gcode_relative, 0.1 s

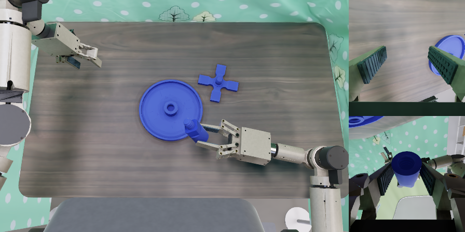R 310 -87 137, 18 98 11, -96 15 26, 42. L 520 236 126, 1 -31 -95, -7 -95 31, 64. Camera 138 -14 901, 28 0 -96, 1 -100 0

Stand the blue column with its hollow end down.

T1 G91 G1 X0.0 Y0.0 Z0.0 A0.0 B0.0 C0.0 S0.0
T2 G91 G1 X-10.5 Y-13.3 Z-5.2 A-0.4 B2.8 C0.7 S63.3
